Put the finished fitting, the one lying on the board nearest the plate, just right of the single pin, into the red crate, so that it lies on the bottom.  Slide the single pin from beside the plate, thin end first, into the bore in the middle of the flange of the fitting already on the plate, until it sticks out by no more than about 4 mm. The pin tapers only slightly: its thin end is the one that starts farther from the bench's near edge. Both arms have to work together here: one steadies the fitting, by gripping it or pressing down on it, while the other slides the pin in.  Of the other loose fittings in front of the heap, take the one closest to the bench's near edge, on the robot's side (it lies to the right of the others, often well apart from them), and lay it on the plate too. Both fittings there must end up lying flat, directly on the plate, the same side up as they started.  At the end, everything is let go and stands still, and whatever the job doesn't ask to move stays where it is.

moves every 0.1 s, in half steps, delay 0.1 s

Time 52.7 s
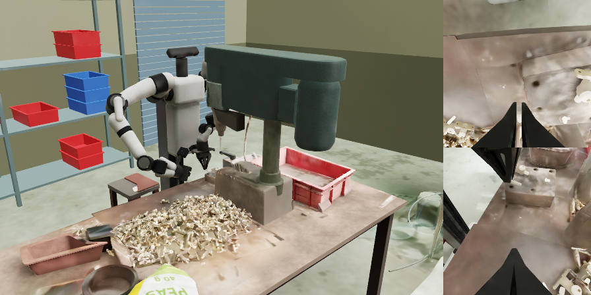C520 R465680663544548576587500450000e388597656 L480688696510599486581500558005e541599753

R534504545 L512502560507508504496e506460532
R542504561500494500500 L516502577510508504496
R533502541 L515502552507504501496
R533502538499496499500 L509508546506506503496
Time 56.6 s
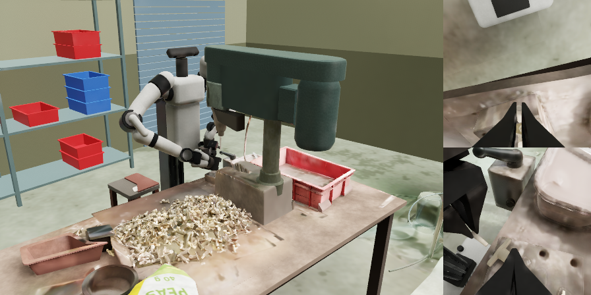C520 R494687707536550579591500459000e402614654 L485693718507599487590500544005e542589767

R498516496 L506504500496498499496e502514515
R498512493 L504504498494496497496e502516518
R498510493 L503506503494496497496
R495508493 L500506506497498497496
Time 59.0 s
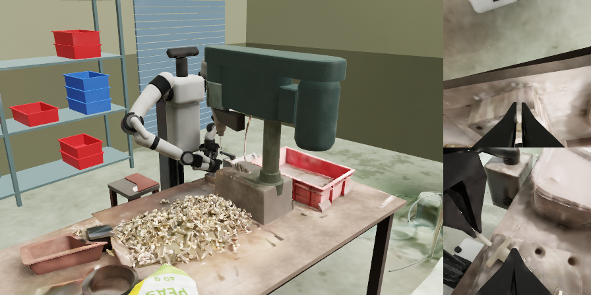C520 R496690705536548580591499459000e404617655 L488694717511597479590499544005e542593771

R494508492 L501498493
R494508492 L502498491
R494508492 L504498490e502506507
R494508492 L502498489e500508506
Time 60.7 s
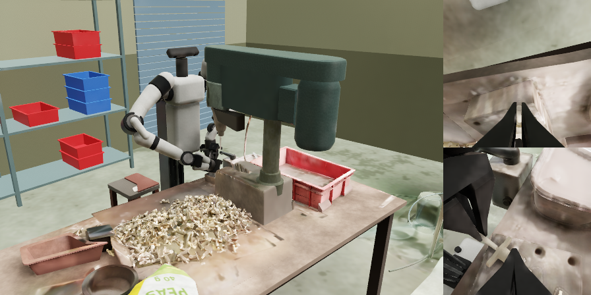C520 R496690705536548580591499459000e404617655 L489693715512597479589499545005e542594772

R494508492 L503502494
R494508492 L503504494
R494508492 L503502494
R494508492 L504504493
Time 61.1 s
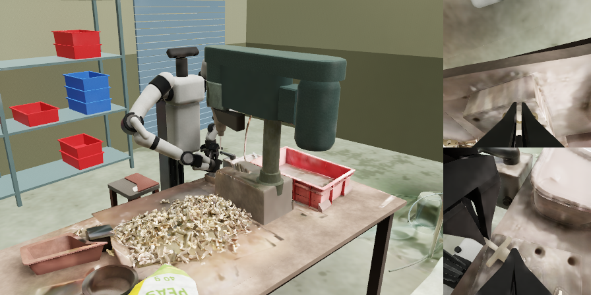C520 R496690705536548580591499459000e404617655 L490693713512597478589499546005e543594771

R494508492 L507504490
R494508492 L505504491
R494508492 L502502491
R494508492 L504502490
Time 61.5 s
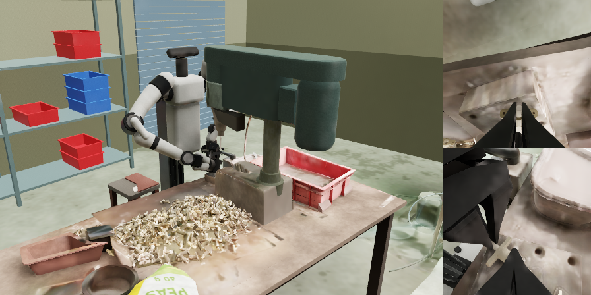C520 R496690705536548580591499459000e404617655 L491693711513597479589498546005e543594770

R494508492 L504502490
R494508492 L500504497
R494508492
R494508492
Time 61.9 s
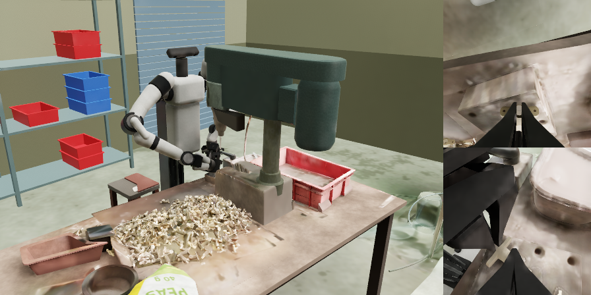C520 R496690705537548580591499459000e404617655 L491693710513597479589498546005e543594770

R494508492
R494508492
R494508492
R494508492
R494508492
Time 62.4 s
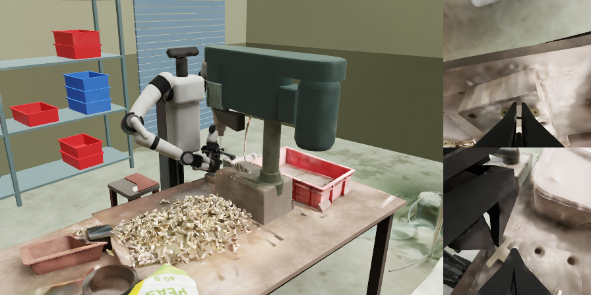C520 R496690705537548580591499459000e404617655 L491694710512597479589499546005e543594770

R494508492 L500500500499500501514
R494508492 L500500500499500501514
R494508492 L500500500500500500512
R494508492
R494508492
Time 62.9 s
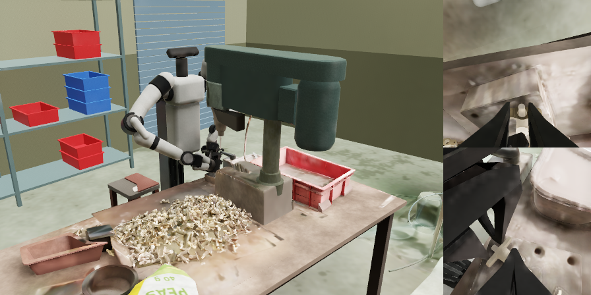C520 R496690705537548580591499459000e404617655 L491694710511597479589500546017e543594769

R494508492
R494508492
R494508492 L499500507506500503500
R494508492 L496502513510500504500
R494508492 L496502516512498505500
R494508492 L496504516512500505500
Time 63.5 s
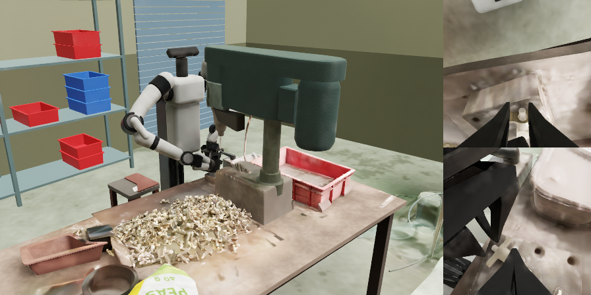C520 R496690705537548580591499459000e404617655 L490694712508598483589500546017e543594769

R494508492 L499502510507500504500
R494508492 L499502510
R494508492 L495502512
R494508492 L495504509500500500483
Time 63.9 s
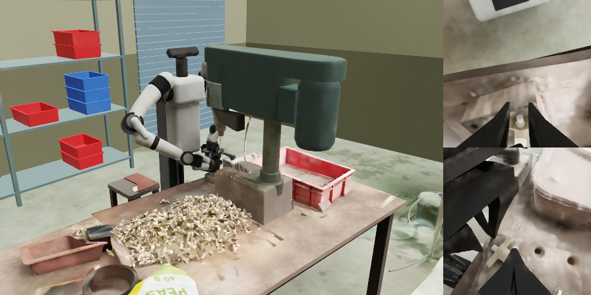C520 R496690705537548580591499459000e404617655 L490694713507599487589500546017e543594769

R494508492 L495504506500500500483
R494508492 L501500493499500499495e500494489
R494508492 L505498488e499492486
R494508492 L505498488
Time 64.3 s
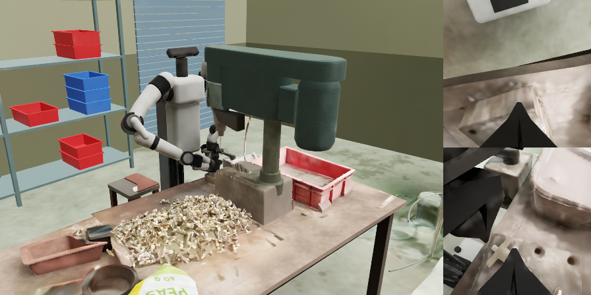C520 R496690705537548580591499459000e404617655 L490695714507599488589499546000e543594769

R494508492 L505498486
R494508492 L505500486
R494508492 L501498490
R494508492 L498500493
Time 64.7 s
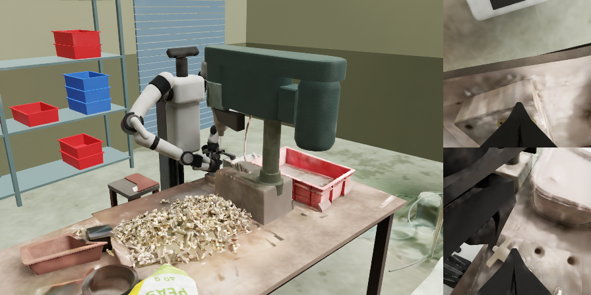C520 R496690705537548580591499459000e404617655 L491695712508599488589499546000e543594768

R494508492 L501500490
R494508492 L502500491
R494508492 L502500491
R494508492 L500500500500500500500
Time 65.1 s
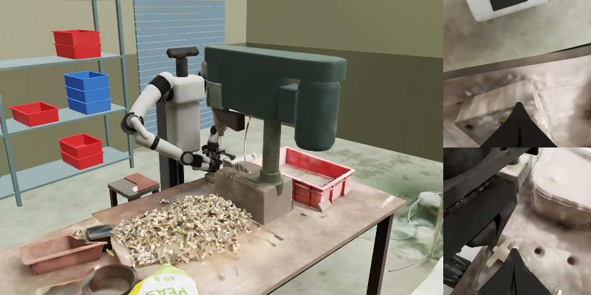C520 R496690705537548580591499459000e404617655 L491695712507599488589499546000e543593767

R494508492
R494508492
R494508492
R494508492 L501498499
R494508492 L501496499
R494508492 L503496497
R494508492 L501498496
R494508492 L500498494
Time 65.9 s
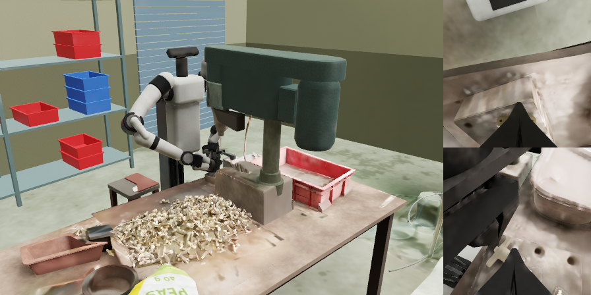C520 R496690705537548580591499459000e404617655 L491695712508599488589499546000e543593767

R494508492 L503500494
R494508492 L500500494
R494508492 L500500494
R494508492 L500498494
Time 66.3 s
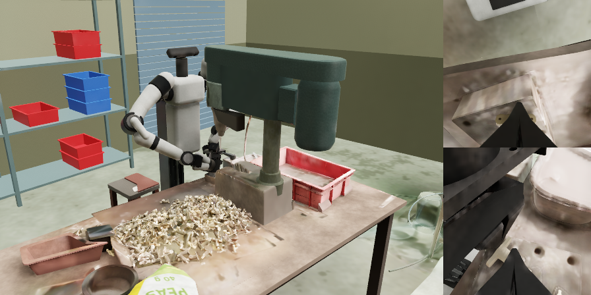C520 R496690705537548580591499459000e404617655 L492695711507599489589499546000e543593767

R493508493 L500498494
R494508495 L500498494
R494508495 L498498496
R495508493 L498498496
R494508492 L498498496
R493508493 L500498497
R494508495
R494508495
R494508495 L495496509
R494508495 L491492519
R487488488497502503530 L484468529
R481468480496504504530 L489448536
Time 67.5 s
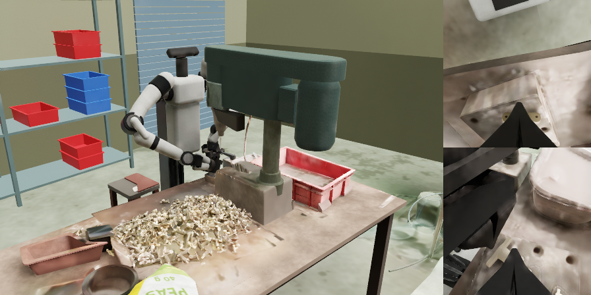C520 R495690705537549579591499458003e403615654 L490693712506599488589500545000e543592768

R463468463496508504524 L510446534497494503500
R454474455497510503505 L531460540497490506500
R444484451497512503500 L541470546498488509500e475428575
R462486468499508501500 L524478533497492506500e479448546
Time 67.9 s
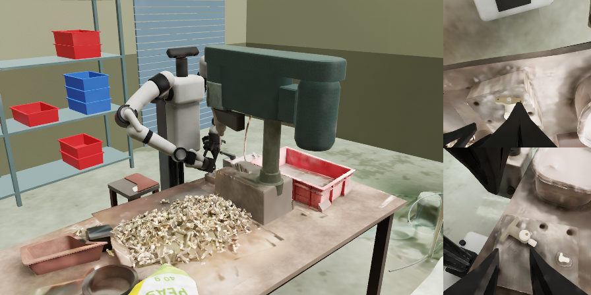C520 R487686697538553576589502454029e397607654 L492684718503599485587504549000e541582778

R469484469497510500500 L530482533496492507500
R465482462497514503500 L533484541493490513500
R453486445496516504500 L545486558493486513500
R469488460496512502500 L535490535495490506500
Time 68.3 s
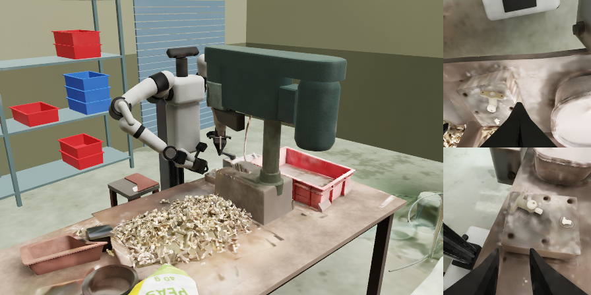C520 R479685689542557571585504447029e391599656 L498680724496598481584514553000e535573790

R473490461497512500500 L534490537496490507500
R467490453496516502500 L536488544495490512500
R459492441493520505500 L550488555495486512500
R471494457494514503500 L535492538496490507500
